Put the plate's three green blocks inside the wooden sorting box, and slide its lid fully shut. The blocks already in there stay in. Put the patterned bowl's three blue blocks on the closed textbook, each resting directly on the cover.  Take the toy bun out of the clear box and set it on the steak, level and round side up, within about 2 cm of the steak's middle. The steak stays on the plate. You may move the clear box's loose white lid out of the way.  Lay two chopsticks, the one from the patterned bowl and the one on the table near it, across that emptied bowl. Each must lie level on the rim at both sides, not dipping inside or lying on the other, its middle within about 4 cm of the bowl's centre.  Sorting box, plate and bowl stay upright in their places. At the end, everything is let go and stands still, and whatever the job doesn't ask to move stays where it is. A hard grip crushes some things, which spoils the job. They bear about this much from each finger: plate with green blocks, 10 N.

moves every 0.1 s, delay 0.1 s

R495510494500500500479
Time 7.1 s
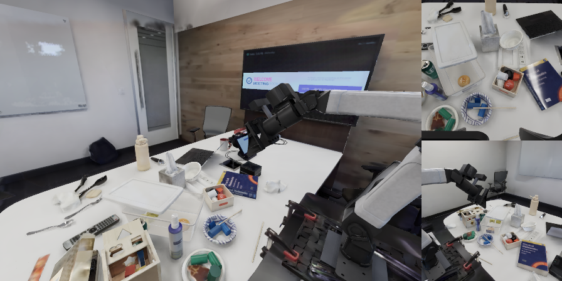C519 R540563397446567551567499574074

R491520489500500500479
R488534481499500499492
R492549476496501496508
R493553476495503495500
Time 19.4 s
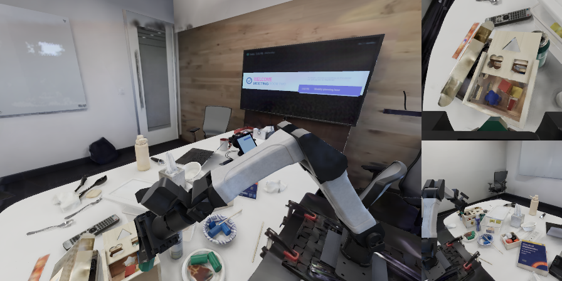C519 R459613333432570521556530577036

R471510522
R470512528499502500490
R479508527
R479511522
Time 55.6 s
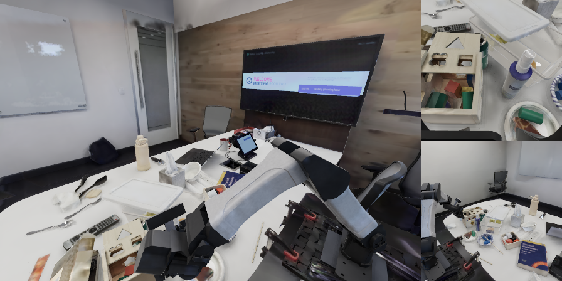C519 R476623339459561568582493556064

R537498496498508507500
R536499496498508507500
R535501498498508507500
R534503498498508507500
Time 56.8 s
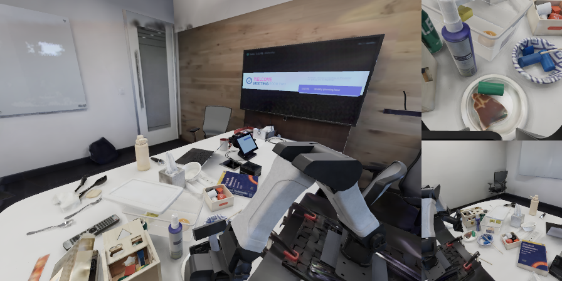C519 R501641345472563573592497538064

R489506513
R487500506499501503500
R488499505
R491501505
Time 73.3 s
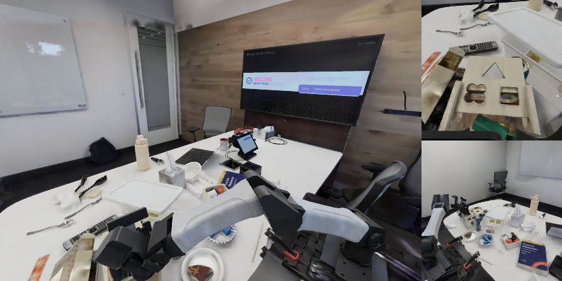C519 R444628344446552566577501563064

R520471488484490500500
R519471487480488501500
R517472488478488502500
R515474489478488502500
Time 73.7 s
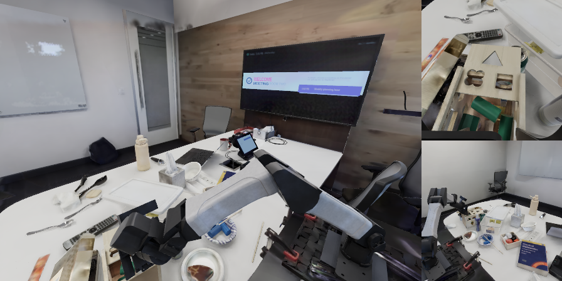C519 R452624340443563553571506570064

R512477489482490502500
R511480488485491502500
R510482488488492501500
R510482490490493501500
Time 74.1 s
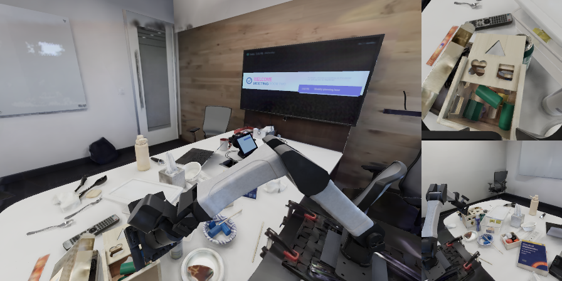C519 R456622338440571536565517574064

R509480493491495502500
R509479495492496502500
R508479496493496503500
R507479497494496503500
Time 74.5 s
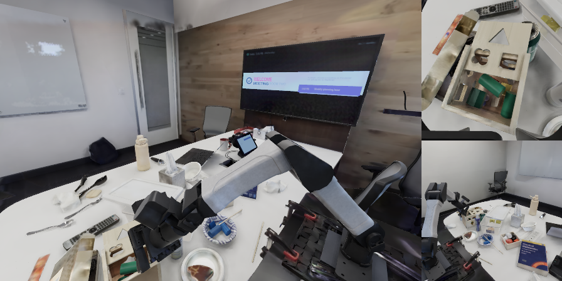C519 R460622336440575528562522576064

R505480498495497503500
R503480499497498503500
R502480500498499503500
R501480501498499503500
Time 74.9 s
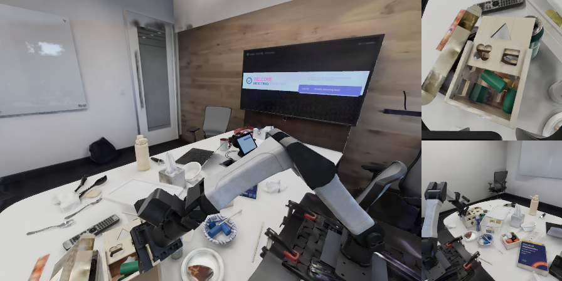C519 R461622335439576523560524576064

R501480502499500503500
R501480502499500503500
R501482502499500503500
R501489502
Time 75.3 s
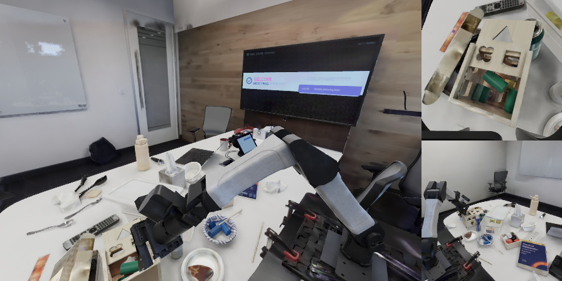C519 R461619335438575522559526576064

R502499501
R502505500
R502506499
R500504500
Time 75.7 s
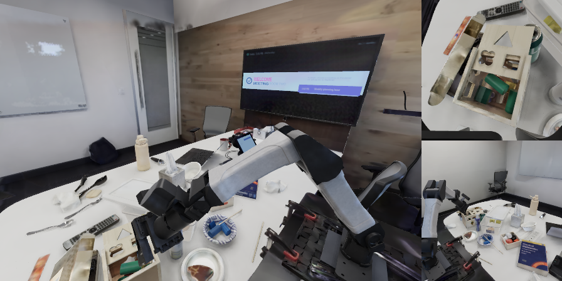C519 R461616335437574522559528576064

R500503500
R500503500
R500503500
R500503500
R500503500
R500503500
R500503500
R500503500
R500503500
R500503500
R500503500
R500503500
R500503500
R492504509500500500460
R484507519501500500460
R474507528500500500460
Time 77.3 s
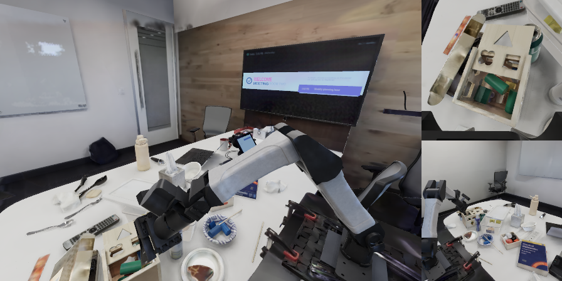C519 R460617336437575522559527576039

R469503533500500501472
R467498532500499502493
R466497529
R468498525
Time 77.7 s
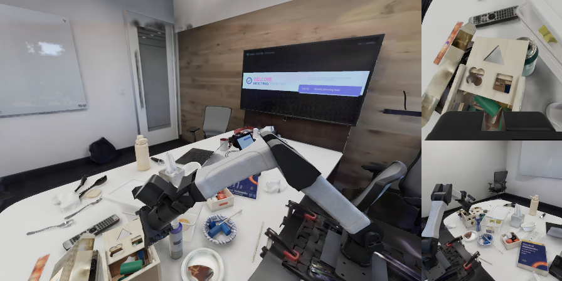C519 R452621348438575523560527575000

R472499521
R477500517
R481500513
R484500510
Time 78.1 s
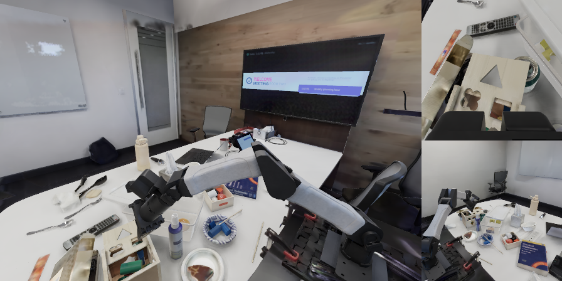C519 R444623355438575523560527576000

R487500509
R489499507
R491499506
R493500504
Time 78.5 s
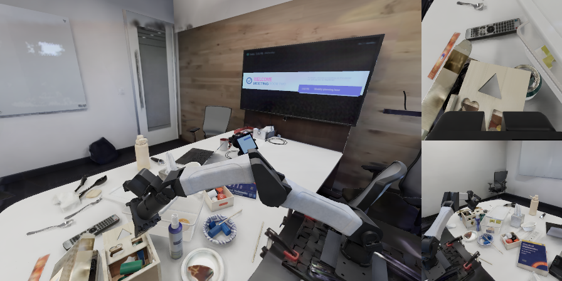C519 R441624358438575522559527576000

R495502503
R496505502
R495505503
R495502503
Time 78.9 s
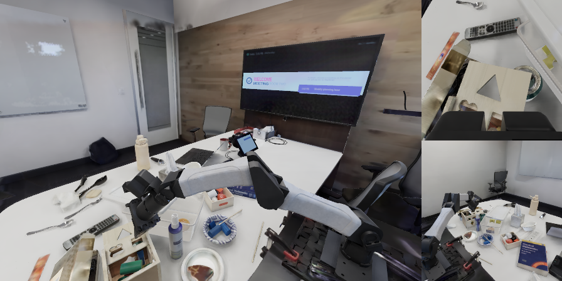C519 R440626359438575522559527576000

R495498503
R495494502
R495493502
R495494502
R495494502
R495494501
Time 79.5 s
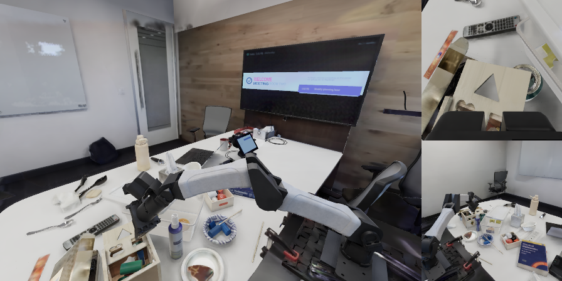C519 R440627359438575522559527576000

R497497501
hold
R501503500
R501503500
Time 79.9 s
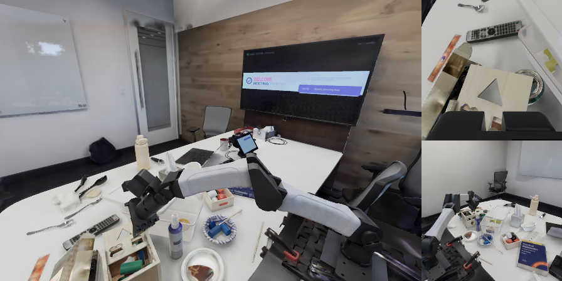C519 R439625359436574522559528576000

hold
hold
hold
hold
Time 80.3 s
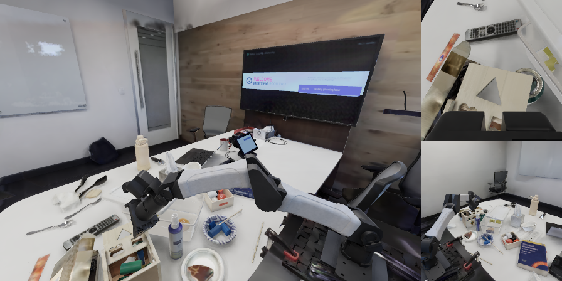C519 R439626359437574522559527576000

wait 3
R500504500
R500508500
R500512500
R500516500
R503520500
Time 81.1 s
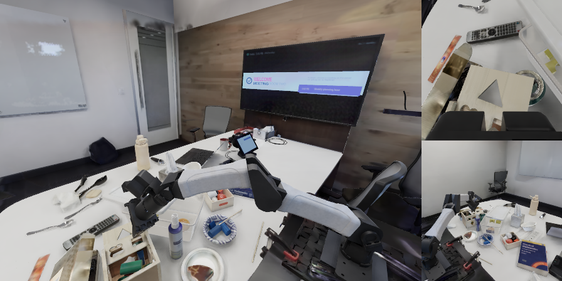C519 R438626359436573522558528576000

R505522500
R509519496
R513518492
R515513488500500497500
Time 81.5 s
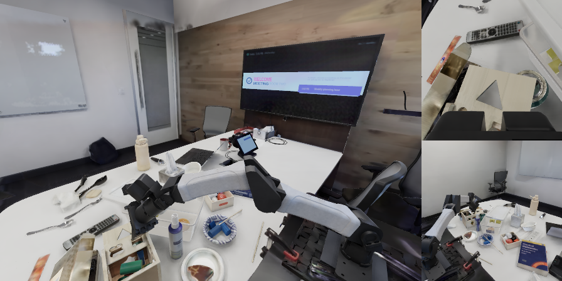C519 R438631359436573522558528576000

R510496486
R512493485
R514493482
R514494479
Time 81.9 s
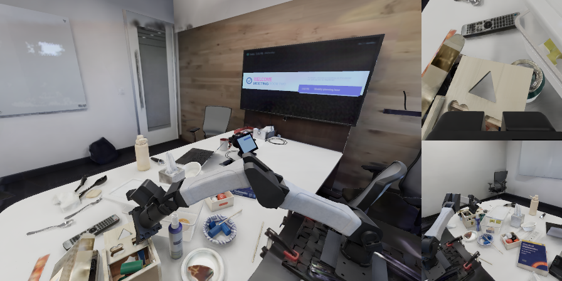C519 R441633359436573522558528576000

R513494477
R513494475
R513494476
R513494476
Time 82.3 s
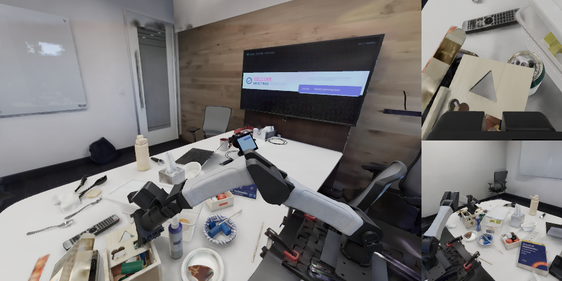C519 R443633356436573522558528576000

R513494476
R514493476
R514494476
R514493476
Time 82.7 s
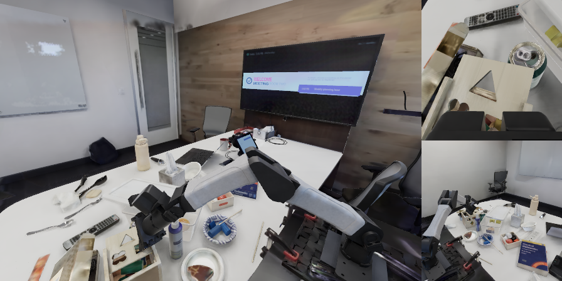C519 R446633352436574522559528576000

R514493477
R513493478
R513493479
R512493481
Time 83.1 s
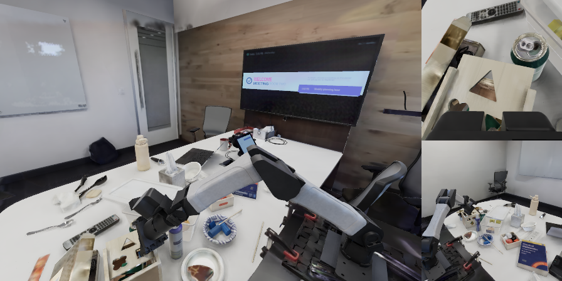C519 R448633349436574522559527576000

R512493481
R512493481
R512493481
R510493483
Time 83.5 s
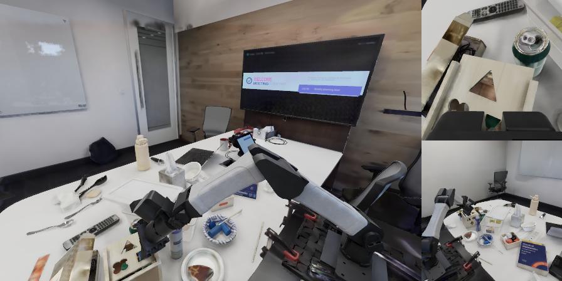C519 R450633346436574522559528576000

R509493486
R508493487
R508493487
R507493487
R507493487
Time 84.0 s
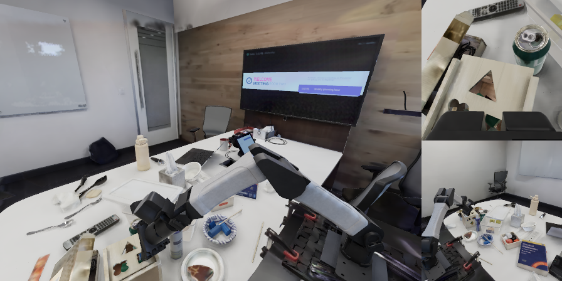C519 R450633345436574523559527576000

R505493490
R502493494
R500493498
R499494499
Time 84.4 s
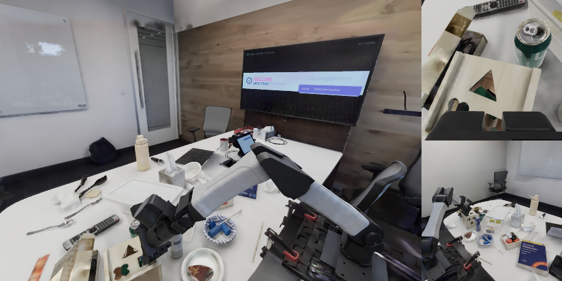C519 R452633343437574523559526576000

R499494499
R498495500
R498496500
R499498501
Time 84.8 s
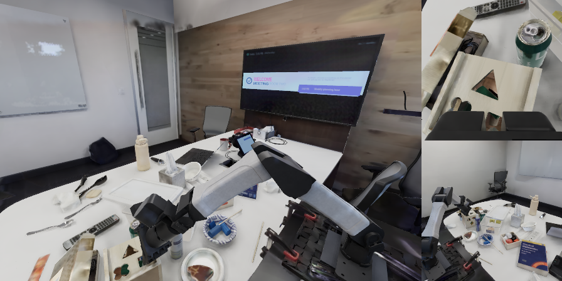C519 R452632342437574523559527576000

R499499501
R499499501
hold
R499499501
hold
R499499501
hold
R499499501
R499499501
R499499501
R499499501
R498496503
R497493504
R495483506
R492472508500501502500
R489465509500501504500
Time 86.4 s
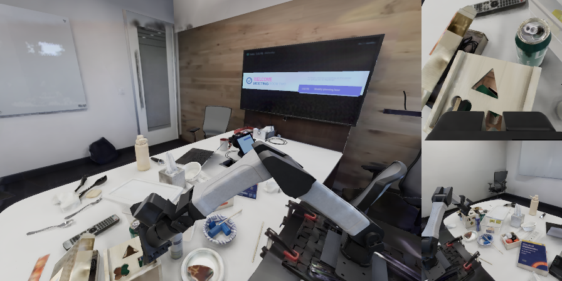C519 R453631342438575522559526576000

R486461512500502506500
R498470517501502504500
R511481520501502501500
R525488521
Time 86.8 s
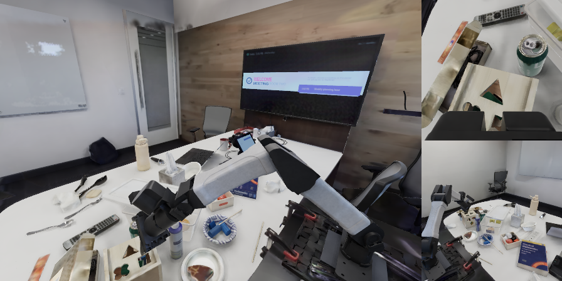C519 R452621344436573522559528576000

R532494520
R536496520501499497500
R536494519501498497500
R536493521502497497500
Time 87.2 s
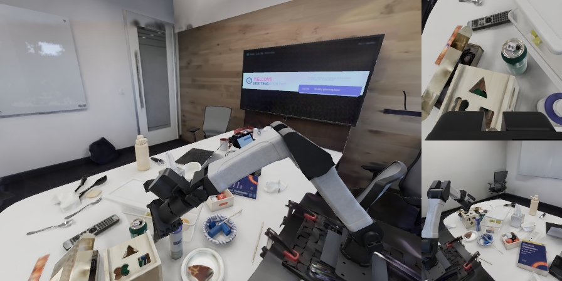C519 R461616349437574523560528575000

R534493523503496497500
R533496527504494496500
R532500530505493495500
R530504533505492495500
